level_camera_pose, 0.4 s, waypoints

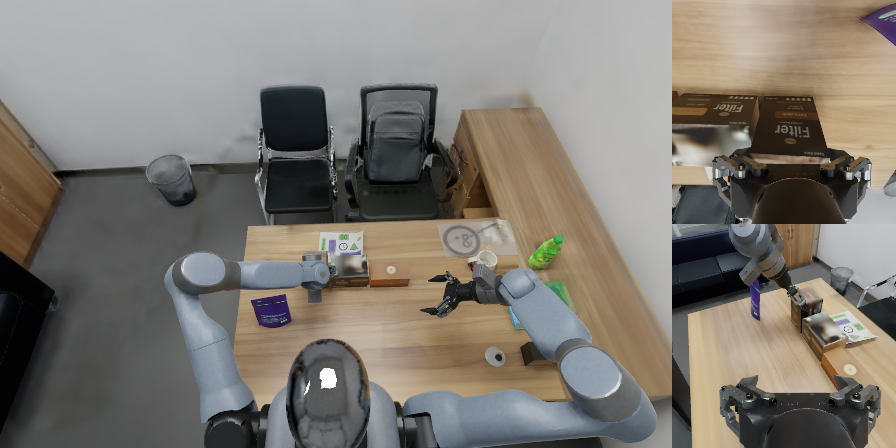R 265 1063 468, -66 71 24, 37 3 93, 102. L -83 1235 646, -3 86 50, -100 0 -6, 103. Camera 1349, 0 82 57, 100 1 0
R566766367434571524537503593102 L479809411497586550400500494103

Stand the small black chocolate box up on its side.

R566766367434571524536503593103 L480784403497586551400500494103
